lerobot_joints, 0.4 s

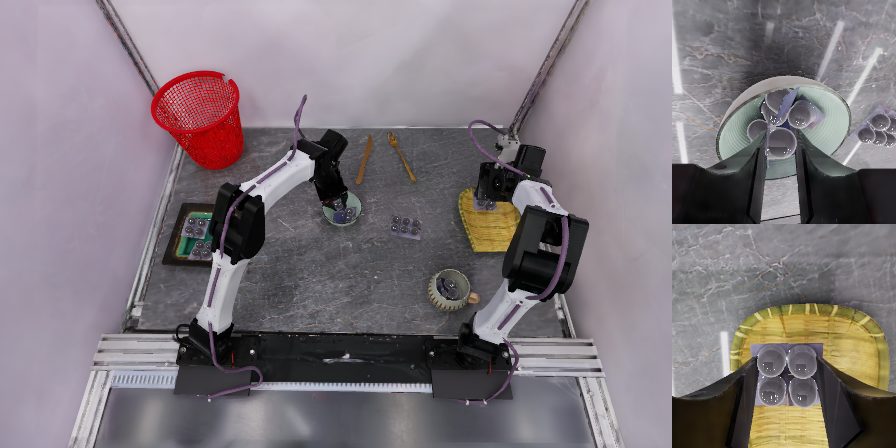R joints -19 102 67 -15 -15 -12, 429 -406 83, 67 6 -74, 1 -100 -7, 50. L joints -32 132 115 -56 2 -49, 402 11 64, 21 -19 -96, 26 -93 24, 22. Camera -170 -23 956, 49 4 -87, 2 -100 -4
{"right_j1.pos": -19.2, "right_j2.pos": 102.5, "right_j3.pos": 67.1, "right_j4.pos": -14.8, "right_j5.pos": -15.1, "right_j6.pos": -12.2, "right_grip.pos": 58, "left_j1.pos": -32.1, "left_j2.pos": 132.2, "left_j3.pos": 114.6, "left_j4.pos": -56.1, "left_j5.pos": 2.1, "left_j6.pos": -49.4, "left_grip.pos": 26}

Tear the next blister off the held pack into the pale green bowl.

{"right_j1.pos": -19.9, "right_j2.pos": 107.7, "right_j3.pos": 63.2, "right_j4.pos": -4.5, "right_j5.pos": -12.6, "right_j6.pos": -14.6, "right_grip.pos": 50, "left_j1.pos": -31.9, "left_j2.pos": 131.4, "left_j3.pos": 114.2, "left_j4.pos": -56.0, "left_j5.pos": 1.8, "left_j6.pos": -49.1, "left_grip.pos": 20}
